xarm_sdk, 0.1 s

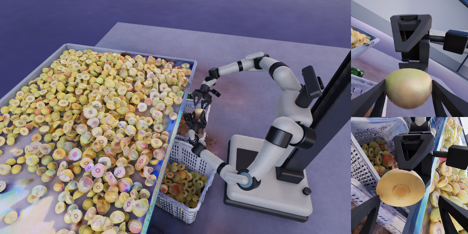R 441 -112 504, 11 88 -47, 57 33 76, 75. L 437 -79 492, -7 -97 24, -86 18 47, 57. Camera 381 799 1399, 15 -66 -74, -97 -22 1
right.set_servo_cartesian([441.4, -112.0, 504.2, 121.6, -27.4, 157.0])
right.set_gripper_position(707)
left.set_servo_cartesian([436.8, -79.1, 492.2, 63.4, -58.3, 18.8])
left.set_gripper_position(537)

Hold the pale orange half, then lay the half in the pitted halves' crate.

right.set_servo_cartesian([440.5, -117.7, 502.7, 122.1, -29.7, 158.7])
left.set_servo_cartesian([438.8, -77.5, 494.6, 62.9, -58.3, 19.6])
left.set_gripper_position(517)
